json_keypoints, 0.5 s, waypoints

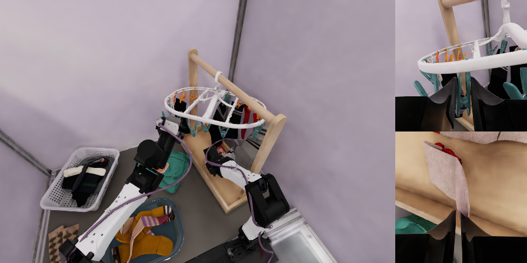R 380 -305 76, 50 -33 -80, -87 -23 -45, 4. L 410 -155 468, 70 -64 32, -61 -77 -20, 17. Camera -59 -41 916, 63 -26 -73, -38 -92 0
{"right": {"points": [319.9, -265.0, 172.1, 390.4, -302.4, 81.6, 369.5, -307.9, 70.8]}, "left": {"points": [326.1, -78.7, 430.1, 398.8, -169.6, 464.7, 421.4, -141.2, 472.2]}}

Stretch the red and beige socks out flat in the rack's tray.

{"right": {"points": [318.3, -240.7, 209.8, 397.9, -278.0, 127.6, 381.9, -283.6, 117.0]}, "left": {"points": [326.2, -78.2, 430.7, 400.5, -167.1, 465.7, 419.9, -142.8, 472.0]}}
